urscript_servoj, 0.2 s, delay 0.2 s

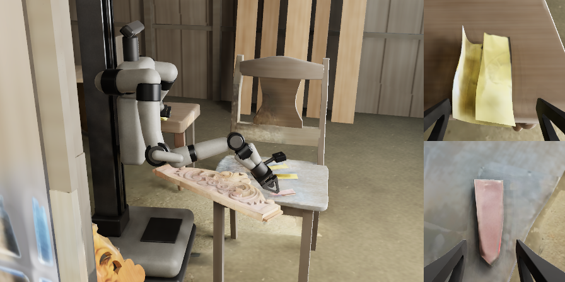R joints -3 12 -9 -108 -2 66 -19, 552 -149 34, 57 22 -79, 35 -94 -1, 49. L joints 19 37 91 -51 18 25 -18, -71 817 16, 11 82 -56, 99 -13 -1, 86. Camera 479 -1818 827, -9 93 -34, 100 10 0
servoj([-0.0560, 0.2146, -0.1601, -1.8818, -0.0310, 1.1541, -0.3247]) # right
rq_move(115) # right
servoj([0.3308, 0.6377, 1.5903, -0.8877, 0.3065, 0.4445, -0.3144]) # left
rq_move(12) # left

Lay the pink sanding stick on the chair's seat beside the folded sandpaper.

servoj([-0.0559, 0.1940, -0.1714, -1.7975, -0.0538, 1.0714, -0.3171]) # right
rq_move(118) # right
servoj([0.3966, 0.3875, 1.6895, -1.3401, 0.2460, 0.6545, -0.3702]) # left
rq_move(11) # left
